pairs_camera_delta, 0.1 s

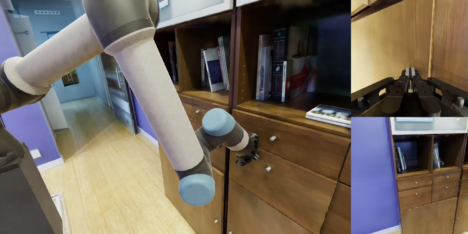R 291 143 633, 64 46 62, 52 -85 9, 1. Camera 587, -9 -92 -37

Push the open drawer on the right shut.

position x=-12 y=-1 z=-10 grip=-1
